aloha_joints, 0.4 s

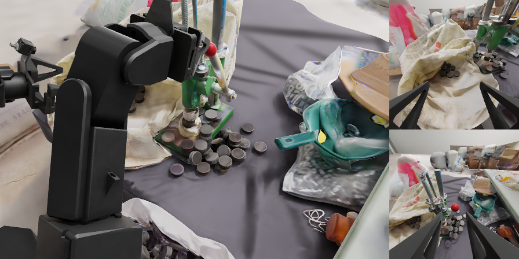R joints -48 14 33 -100 -25 -22 64, 590 -76 380, 89 29 -35, 31 -95 0, 44. L joints -1 -6 1 113 6 0 -43, 446 227 170, 94 -2 -35, -3 -100 -1, 99. Camera 321 -427 665, 41 52 -75, 79 -61 0
[-0.013, -0.107, 0.019, 1.976, 0.111, -0.008, -0.751, 0.99, -0.839, 0.242, 0.576, -1.740, -0.433, -0.389, 1.122, 0.44]

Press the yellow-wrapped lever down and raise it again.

[-0.013, -0.107, 0.019, 1.976, 0.111, -0.008, -0.751, 0.99, -0.840, 0.243, 0.576, -1.743, -0.432, -0.389, 1.123, 0.45]
